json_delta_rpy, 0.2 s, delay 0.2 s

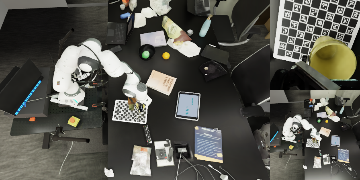R 537 -117 94, -1 1 -100, -6 100 1, 88. Camera 461 -681 1495, 3 46 -89, 100 -7 0

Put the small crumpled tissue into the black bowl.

{"arm": {"position": {"x": 3.3, "y": -0.4, "z": 24.0}, "rotation": {"roll": 0.0, "pitch": -0.4, "yaw": 0.1}}}
